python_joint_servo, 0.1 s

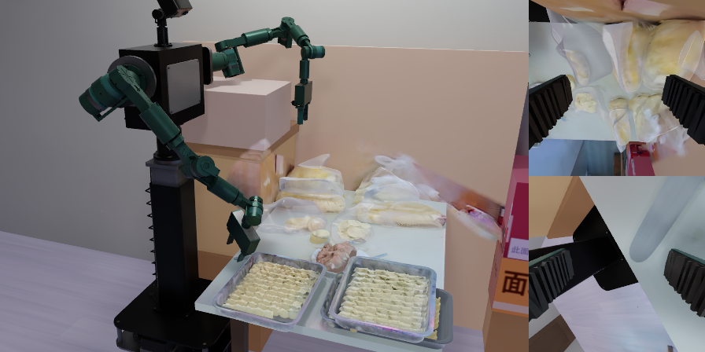R joints -54 96 47 -17 59 64 -35, 257 -63 39, -41 29 -86, 71 -49 -50, 80. L joints 158 -25 -137 -101 84 -64 -48, 362 478 453, -1 -1 -100, -5 100 -1, 80. Camera 960 -1608 967, -33 88 -34, 94 35 0
right.servo_j([-0.947, 1.672, 0.822, -0.304, 1.028, 1.125, -0.618])
right.gripper.move(0.080)
left.servo_j([2.765, -0.443, -2.385, -1.755, 1.461, -1.125, -0.845])
left.gripper.move(0.080)

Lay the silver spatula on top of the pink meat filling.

right.servo_j([-0.965, 1.644, 0.782, -0.404, 1.025, 1.144, -0.536])
